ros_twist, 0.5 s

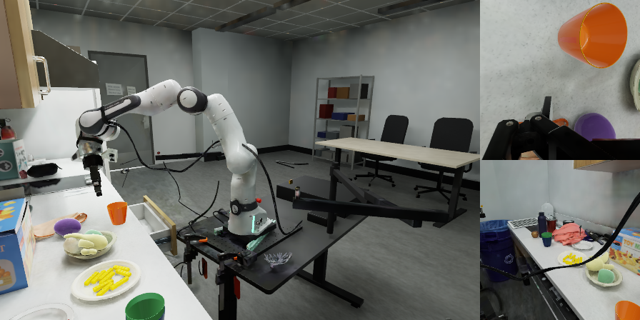R 484 -372 319, 10 48 -87, 32 82 48, 88. Camera 869 803 707, -71 -67 -22, -69 73 0

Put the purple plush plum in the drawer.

twist: {linear: {x: 0.131, y: 0.041, z: -0.018}, angular: {x: -0.44, y: 0.06, z: 0.18}}
gripper: {position: 0.088}
